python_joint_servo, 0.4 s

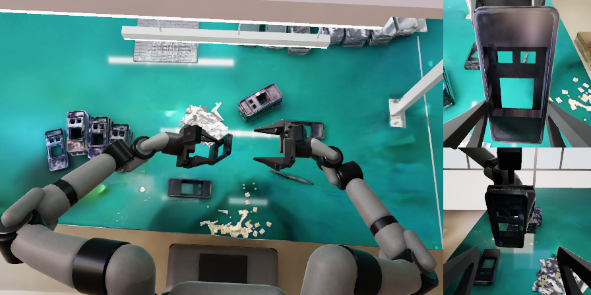R joints -12 54 -34 -99 48 -25 -68, 404 -60 193, -2 100 4, 100 2 0, 75. L joints -38 60 -62 -103 38 -15 -47, 386 54 166, 1 -92 -38, -100 -2 0, 54. Camera 76 19 1169, 31 1 -95, 7 -100 1
right.servo_j([-0.203, 0.950, -0.598, -1.734, 0.843, -0.429, -1.179])
right.gripper.move(0.075)
left.servo_j([-0.659, 1.055, -1.088, -1.796, 0.656, -0.253, -0.824])
left.gripper.move(0.054)

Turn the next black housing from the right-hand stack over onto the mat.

right.servo_j([-0.260, 0.985, -0.591, -1.698, 0.783, -0.366, -1.185])
right.gripper.move(0.076)
left.servo_j([-0.712, 1.067, -1.116, -1.815, 0.599, -0.155, -0.796])
left.gripper.move(0.044)
